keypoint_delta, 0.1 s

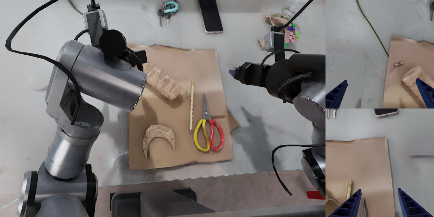R 344 550 264, -12 84 53, 99 11 5, 54. L -22 554 269, 2 83 56, 96 -18 24, 103. Camera 700, 19 95 24, 98 -20 0

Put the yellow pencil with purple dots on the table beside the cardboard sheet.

R461498511535537434494528424 L549499516474525485500517440
